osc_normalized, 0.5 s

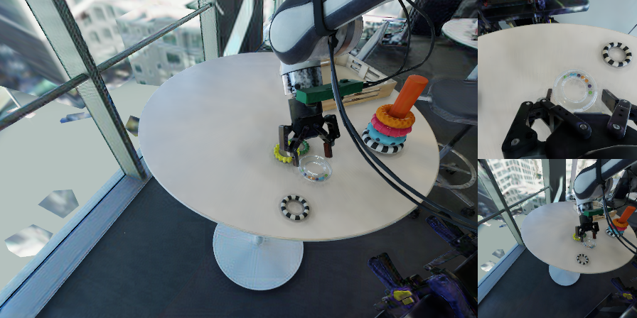R 526 144 24, -60 9 -80, 16 99 -1, 88. Camera 276 493 443, 60 -33 -73, -48 -88 1

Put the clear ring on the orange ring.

[-0.034, 0.007, -0.051, 0.008, 0.003, 0.006, -0.99]
